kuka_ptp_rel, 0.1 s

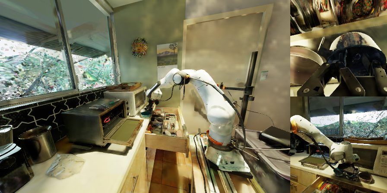R joints -29 33 -7 -97 26 148 -48, 630 -414 30, 36 -5 -93, 12 99 -1, 46. Camera 239 658 480, 36 -91 -23, -93 -36 -5

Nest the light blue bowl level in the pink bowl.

PTP_REL {A1 0.16, A2 -1.27, A3 -0.41, A4 -0.25, A5 -0.33, A6 -1.20, A7 0.86}
GRIP(45.9)
